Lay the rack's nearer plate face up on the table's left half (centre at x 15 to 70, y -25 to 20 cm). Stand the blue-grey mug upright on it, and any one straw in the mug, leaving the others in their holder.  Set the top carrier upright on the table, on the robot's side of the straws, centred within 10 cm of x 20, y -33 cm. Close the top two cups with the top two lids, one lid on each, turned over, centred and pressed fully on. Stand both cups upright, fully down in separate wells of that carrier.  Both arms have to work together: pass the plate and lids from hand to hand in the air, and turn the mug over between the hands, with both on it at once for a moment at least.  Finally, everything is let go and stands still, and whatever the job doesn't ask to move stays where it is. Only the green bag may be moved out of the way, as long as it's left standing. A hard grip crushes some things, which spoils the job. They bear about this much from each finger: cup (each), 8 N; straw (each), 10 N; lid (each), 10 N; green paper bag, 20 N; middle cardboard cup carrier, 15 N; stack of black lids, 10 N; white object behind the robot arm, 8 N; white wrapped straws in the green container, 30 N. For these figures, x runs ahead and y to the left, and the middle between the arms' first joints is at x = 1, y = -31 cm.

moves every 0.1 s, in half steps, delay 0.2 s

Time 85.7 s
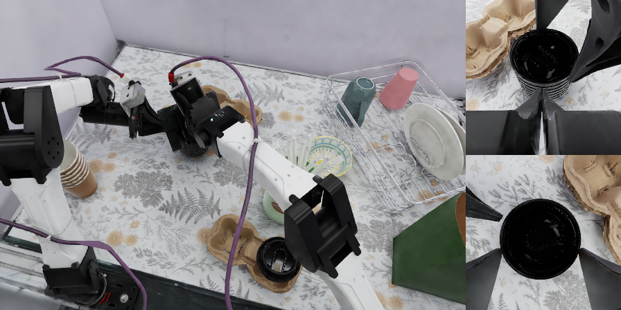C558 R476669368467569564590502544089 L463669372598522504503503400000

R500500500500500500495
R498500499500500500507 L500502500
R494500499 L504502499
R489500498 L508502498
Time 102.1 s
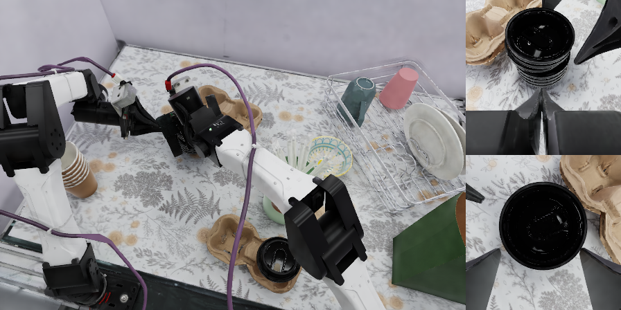C558 R477671368471567569590494544092 L457670373597522503502503400000

R496472519513500501500
R496472519513500501500
R496472519513500501500
R496472517511500502500
R497474515511502502500
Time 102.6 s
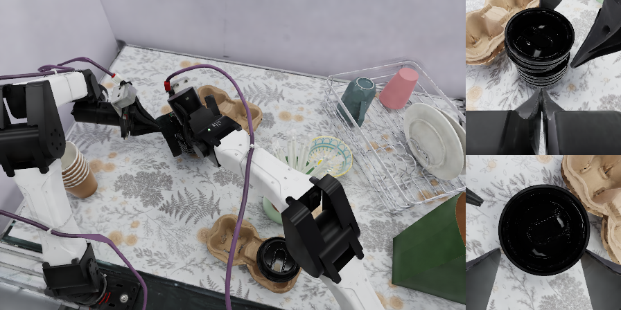C558 R477671368470566569589494544092 L457670373597522503502503400000

R497480513509502502500
R500490508
R500496502
hold
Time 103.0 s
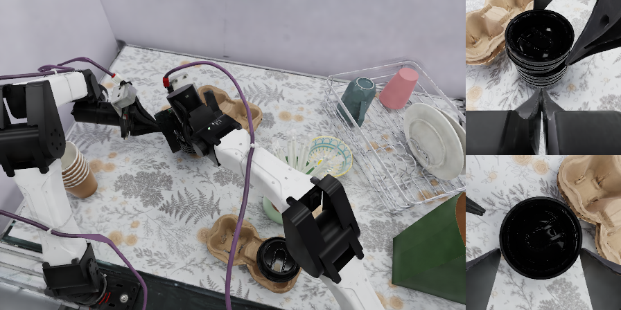C558 R476668370470562572590492544092 L457670373597522503502503400000

hold
hold
R501500498498500500495
R501500498498500500495
R501500498498500500495
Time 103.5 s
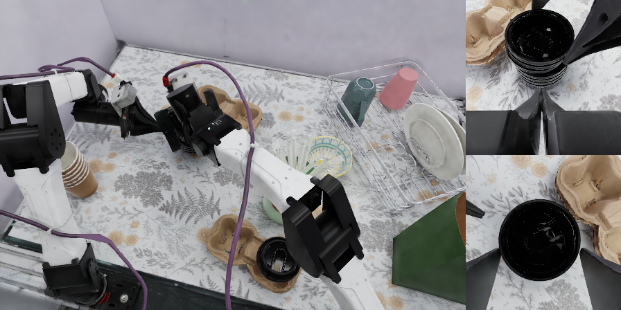C558 R476668371470562573590492543091 L457670373597522503502503400000

R500500498498500500495
R501500498498500500495
R501500498498500500495
R501500498498500500507
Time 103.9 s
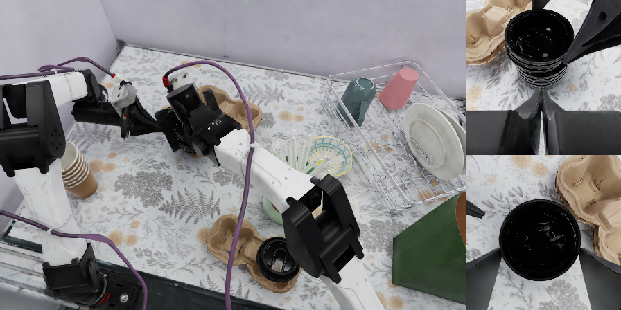C558 R476668371470562573590492543089 L457670373597522503502503400000

hold
R501500496497500503500
R501500496493498504500
R500502492492498508500
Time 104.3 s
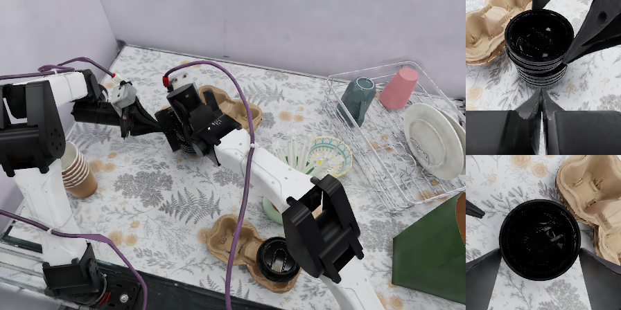C558 R476668371470562573590492543089 L457670373597522503502503400000

R499502486488498511500
R501506485488498511500
R504506483486498511500
R507508486488500509500
R507510488491500506500
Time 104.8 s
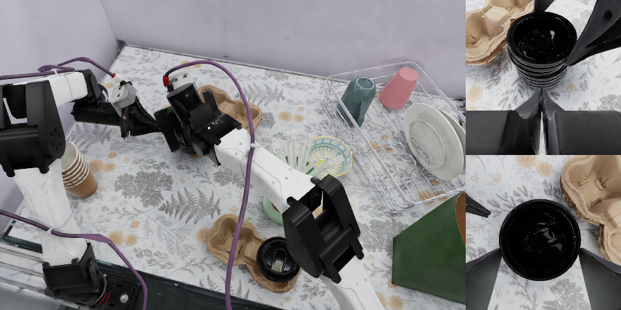C558 R475668370467563571590497544089 L457670373597522503502503400000

R504508493493500504500
R503510495493500504500
R501510498493500504500
R500512502493498504500
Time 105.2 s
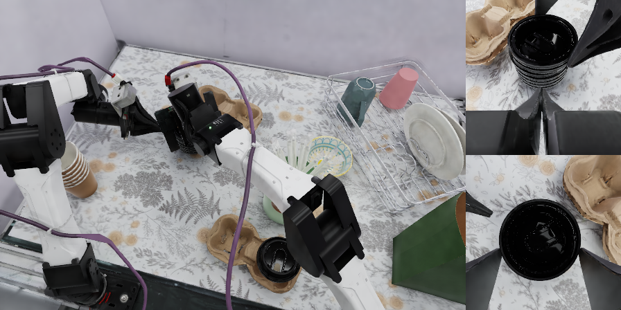C558 R475668370467563570590499544089 L457670373597522503502503400000

R503512503494498501500
R508514506
R512518505
R513520503
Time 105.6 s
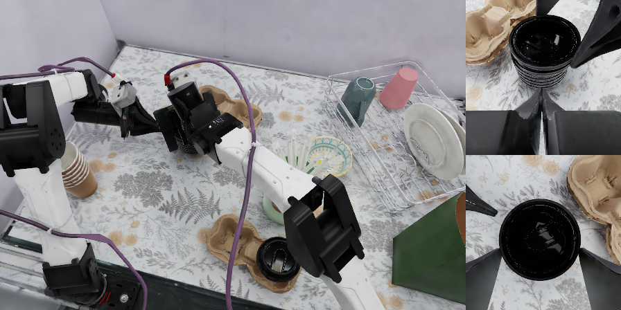C558 R474667369465563569589501545089 L457670373597522503502503400000

R511520502
R509520502
R509520502
R509520502
R509520502
R509520502
R509520502
R506518501
R500512500
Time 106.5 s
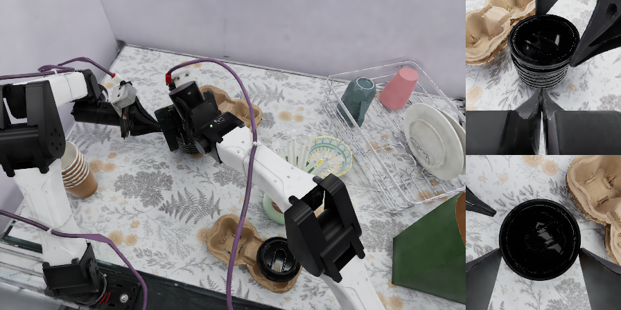C558 R475668369465564568589501545089 L457670373597522503502503400000

R500510498
R500510498
R500510498
R500508498
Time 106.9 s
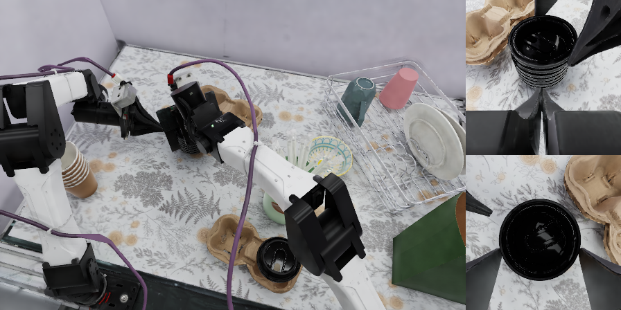C558 R475668370465564568589502545089 L457670373597522503502503400000

R500508498
R500508498
R500508498
R500508498
R501508498
R501506498
R501506498
R501506498
R501506498
R501506498
R501506498
R501506498
R501506498
R501506498 L502498500
R501506498 L506498501
R501504498 L513498501
R501504498 L517496502
R501506498 L522490505
R501504498 L526484506506500499500
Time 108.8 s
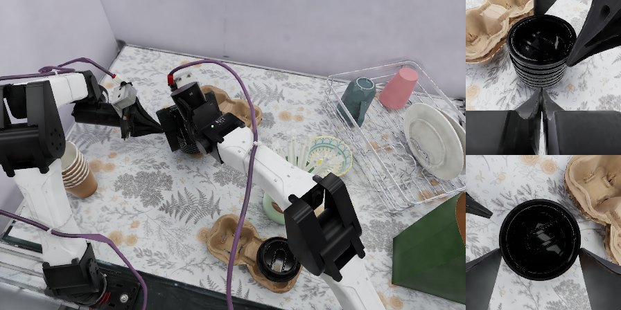C558 R475669370465564568589502545089 L457672373597522503503500400000

R501504498 L525482509508500498500
R501504498 L523482509508500498500
R501504498 L523484509506500499500
R501504498 L523484509505500497500
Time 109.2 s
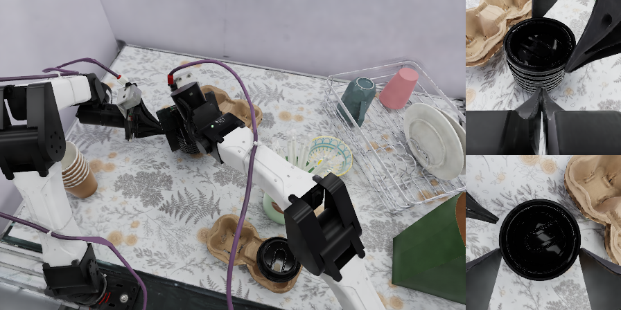C558 R475669370465564568589502545089 L460671373597523503503500400000

R501504498 L518484508505500497500
R501504498 L514484509507500496500
R501504498 L510484508507500496500
R501504498 L510484506507500496500
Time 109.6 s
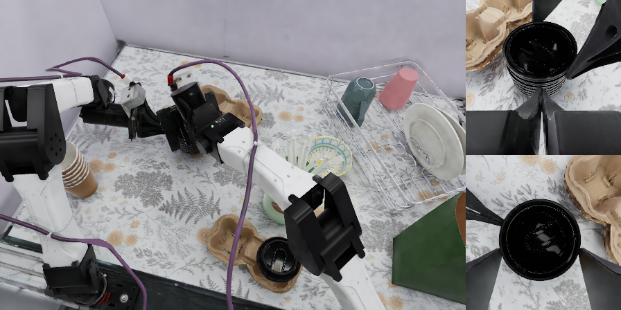C558 R475669370465564568589502545089 L462671373597523503504500400000

R501504498 L510482506507502496500
R501504498 L509482504507502496500
R501504498 L507482504505502497500
R501504498 L505484505506502499500
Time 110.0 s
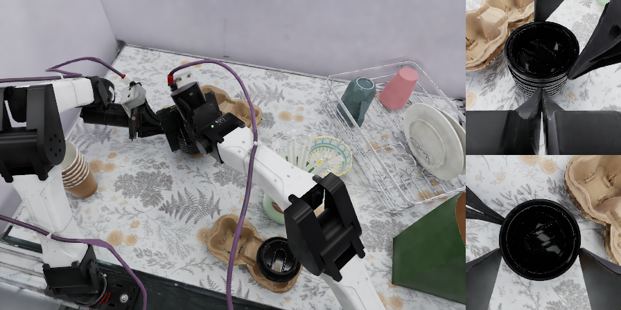C558 R475669370465564568589502545089 L462671373597523504504501400000

R501504498 L503488505
R501504498 L503490505
R501504498 L503490505
R501504498 L503492503
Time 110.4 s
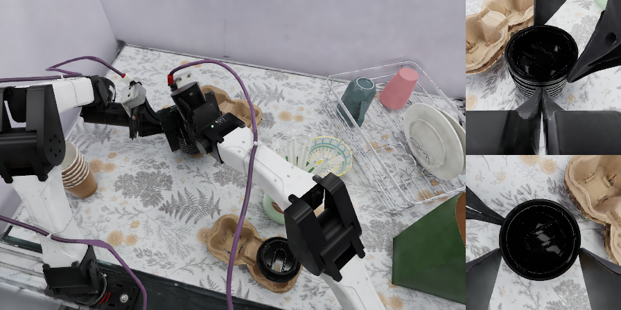C558 R475669370465564568589502545089 L462670373597523504504501400000

L502494501
hold
hold
hold
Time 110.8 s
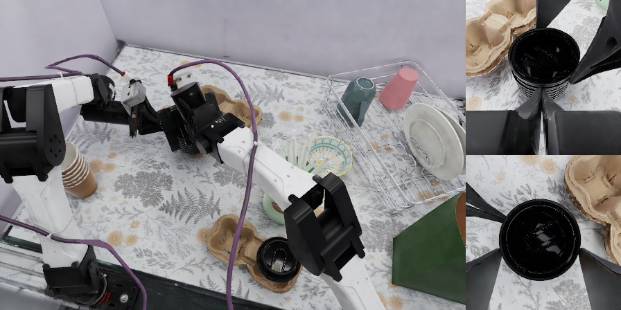C558 R475669370465564568589502545089 L462670374597523504503503400000

L504500499
L504500499
R498502499 L506502499
R493502498 L508502498
R489502498 L506502499
R485502497 L505502497
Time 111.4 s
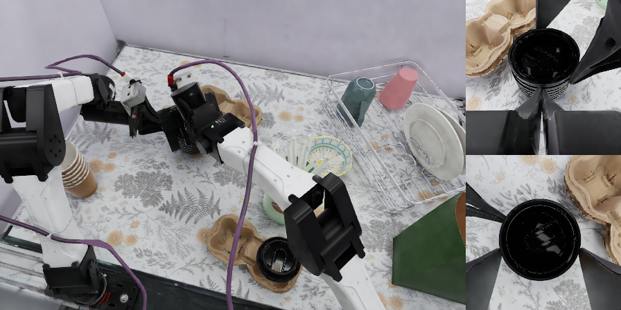C558 R475669370465564569590501544089 L463670374597523504503504400000

R488500501 L503502495
R486496501 L503502495
R486494501 L501506496
R485492499 L501508496
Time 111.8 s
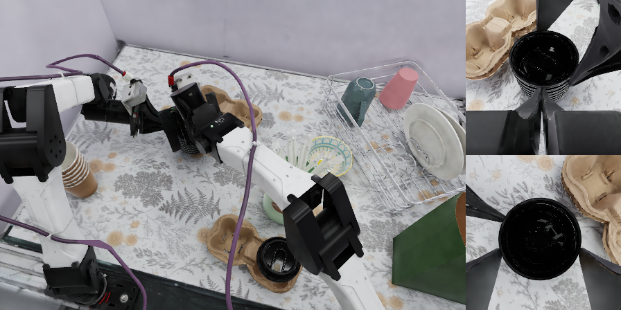C558 R476670370467565568590500543089 L463669374597522504503505400000

R484490500 L501508494
R486486501 L501508494
R486482501 L501508496
R486476501 L501508496
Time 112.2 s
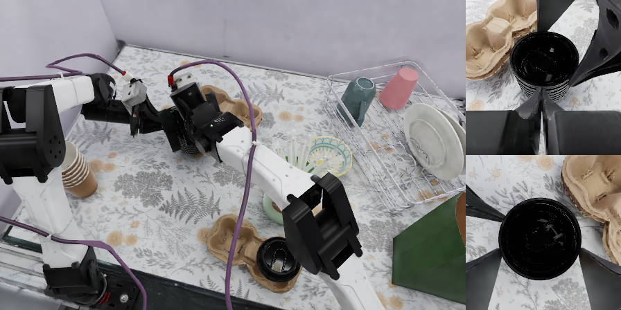C558 R476670370467566568590500543089 L463669374597522504503505400000

R486470501503500505500 L501506496
R486464501503498505500 L501506496
R486462501504498507500 L499506496
R484460502504498507500 L499506496
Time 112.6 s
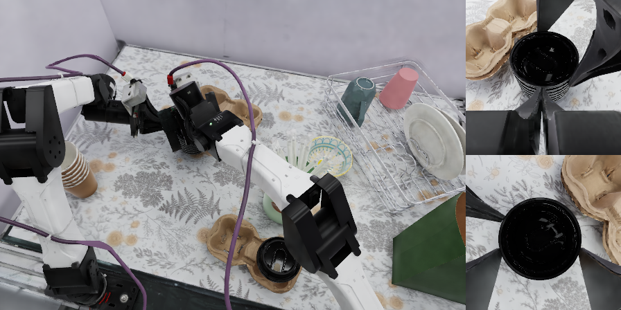C558 R476670370468567567590500543089 L463669374598522504503504400000

R484460502506498509500 L500506498
R482460502506498509500 L498506499
R482460504506498509500 L498504499
R482460504508498508500 L498504499
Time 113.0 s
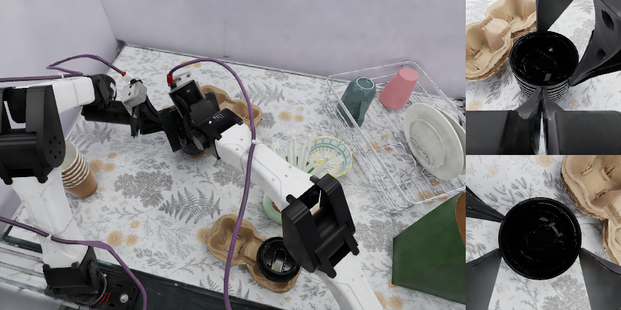C558 R476670370469568566590499543089 L464669374598522504503504400000

R482460504508498508500 L498504500
R482460504509498510500 L498504500
R482462504509498510500 L498504500
R482462504509498510500 L498504500
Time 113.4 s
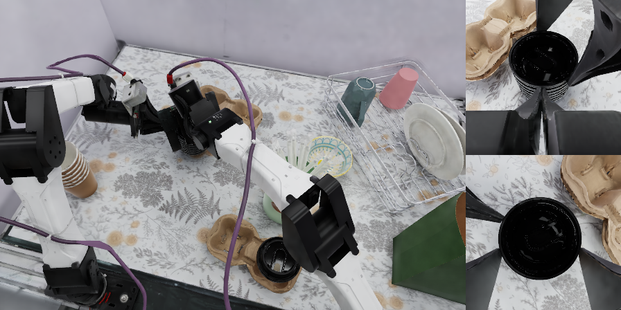C558 R476670370469568566590499543089 L464669373598522504503503400000

R482462504509498510500 L498504500
R484462504508498508500 L498504500
R484464504508498508500 L498504500
R484464504508498508500 L498504500
R484464504508498508500 L498504500
R485466506508498508500 L498504500
R485466506506500509500 L499504502
R487466505506500509500 L499504502
R487468505506500509500 L499504502
R487468505506498509500 L499504502
R487468505506498509500
R487470505506498507500
R487470505508498506500
R487472505508498506500
R489472505508498506500
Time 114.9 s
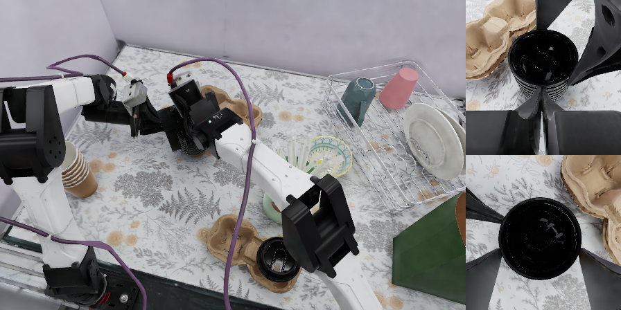C558 R476669370469568566590500543089 L464669373597522504503503400000

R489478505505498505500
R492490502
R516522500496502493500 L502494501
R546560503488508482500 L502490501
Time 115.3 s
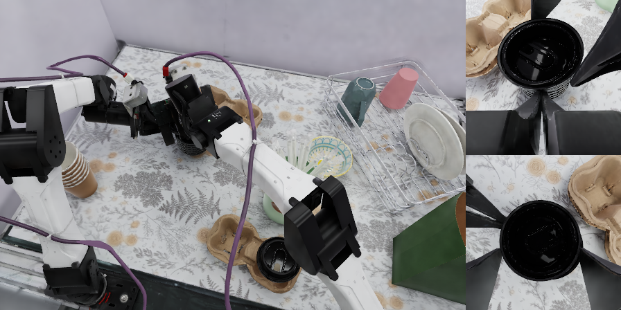C558 R468658370459558570588506547089 L463671373597523503503502400000

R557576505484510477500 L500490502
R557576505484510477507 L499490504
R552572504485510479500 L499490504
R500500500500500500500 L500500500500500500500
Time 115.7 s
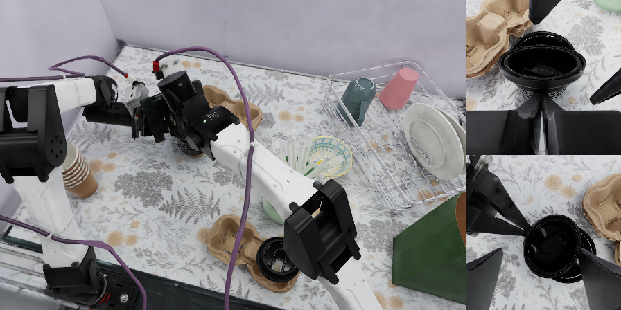C558 R468657369457557570587507548086 L464671373597523503502502400000

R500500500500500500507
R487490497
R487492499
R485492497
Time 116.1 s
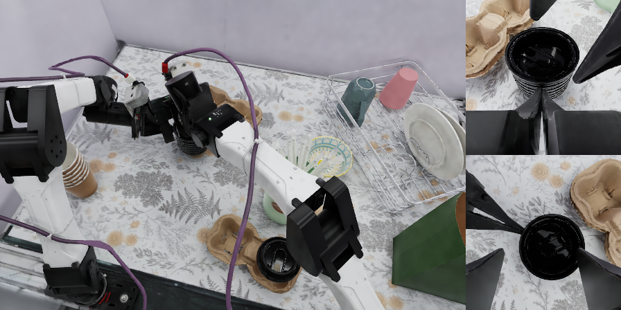C558 R472660370461561569589505545082 L464671373597523503502502400000

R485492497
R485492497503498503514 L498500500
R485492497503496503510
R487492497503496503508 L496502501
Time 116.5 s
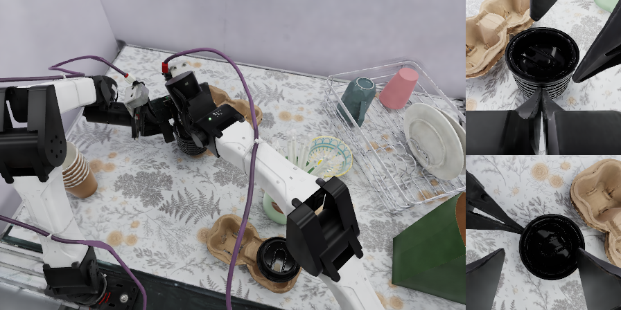C558 R472660370461561569589505545084 L464671373597523503502502400000

R487492499 L494502501
R491494498 L494502501
R495496497 L490504502
R501500494500498500500 L488506503
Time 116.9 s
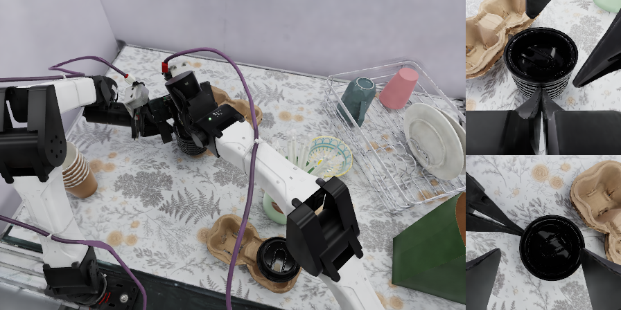C558 R471660370461560570589506545091 L464670373597523502502502400000

R506502490498500499500 L488506503
R508496490 L488508503
R510492489500500498500 L486508503
R512486489 L485508506
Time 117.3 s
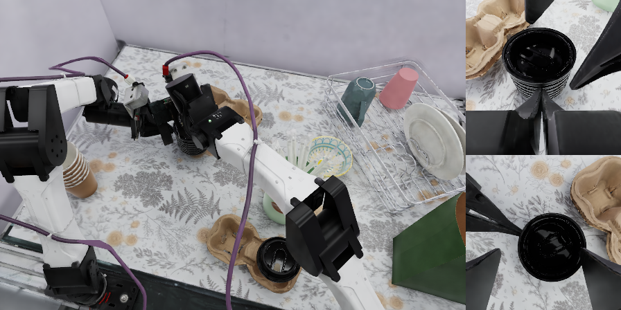C558 R472663370461562569589505545091 L464671372597523501501503400000

R512474491502500500500 L483508506
R513466493 L483506506
R513458493504500501500 L482506504
R514458490 L482506504
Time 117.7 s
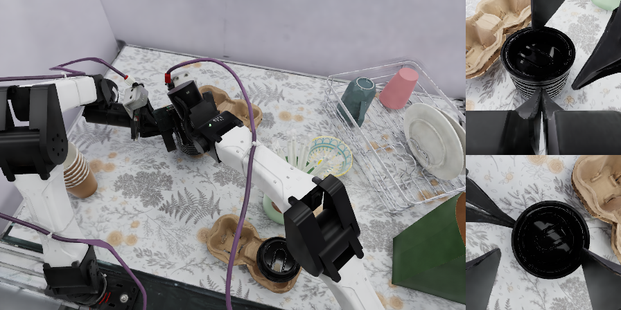C558 R473667368463565567589504545091 L463671372597523501500503400000

R514462490504500499500 L482506504
R511464493 L485508506
R507462496 L487508505
R505462497 L489506505
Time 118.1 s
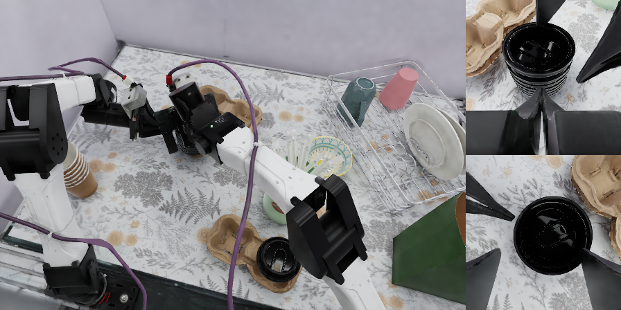C558 R474667367464565566589504545091 L463671372597523501500503400000

R505462497 L489506505
R505462497 L489506505
R508462498 L489506505
R508464498 L493504504
R506474499 L496502501
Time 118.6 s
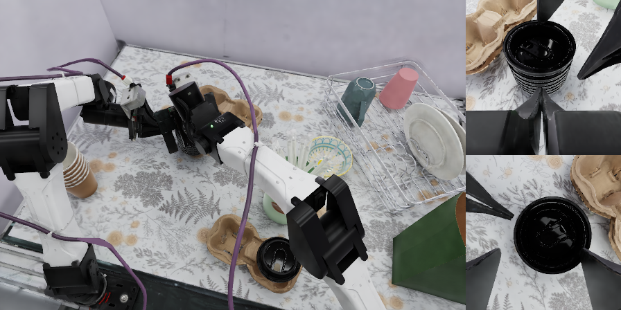C558 R474666367463565567589504545091 L462672373597523502501502400000

R505490497
R506508499
R503518497
R501518498
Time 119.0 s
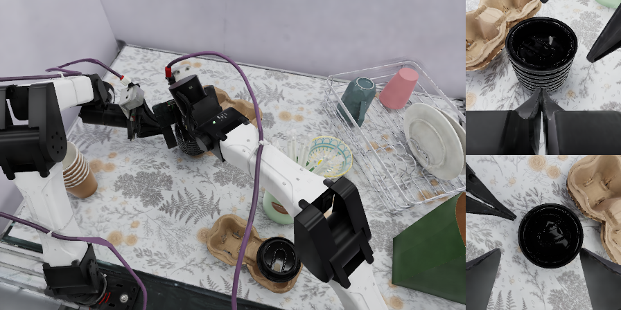C558 R475660367463563568589503546091 L461672373597523502502502400000

R502516500
R500514500
R500512500
R498510500
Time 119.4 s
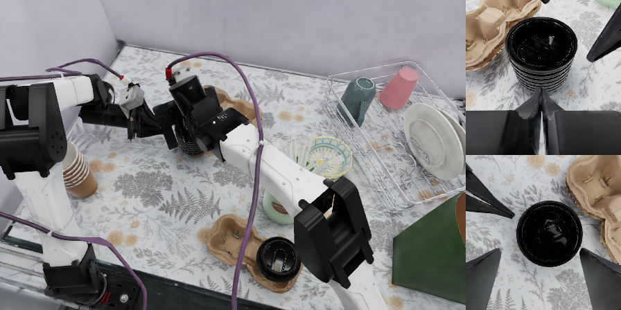C558 R475661366463563568589503545091 L461672373597523502502502400000

R498510500
R498508500
R499508502
R500512502
R503514503 L502500500
R507522504498502499500 L504500499
R512526507 L506500501
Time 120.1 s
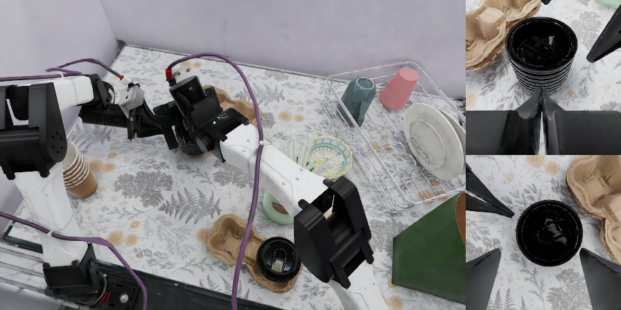C558 R475662366463564568589503545091 L461672373597523502502502400000

R511528512500504500500 L508500500
R512530516 L510500500
R509516519 L508500500
R506512523 L512500497
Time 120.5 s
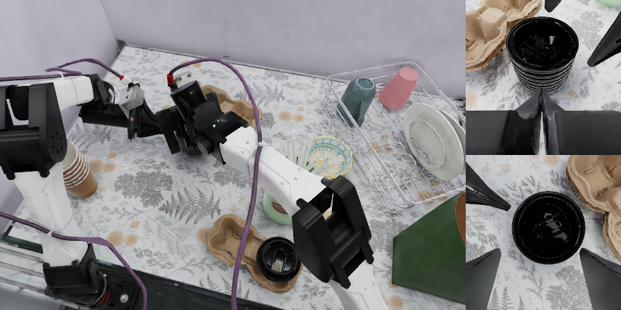C558 R476666365465566566589502545091 L461672373597523503502503400000

R504514526 L513500495
R504516526 L515498492
R502522526 L517496492
R500528527 L519494491
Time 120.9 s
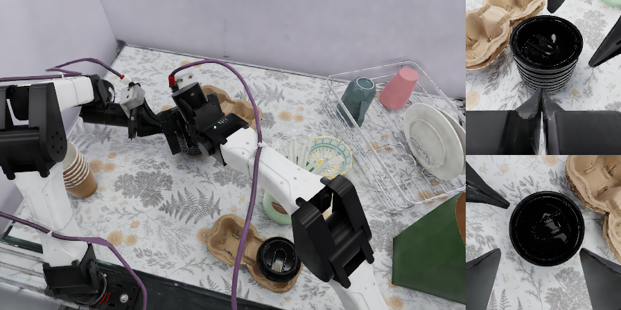C558 R476666366465565567589502545091 L461673374597523503503502400000

R500524525 L517494492
R499512523 L515490492
R497498523 L513488493
R497490523505502505500 L511486493
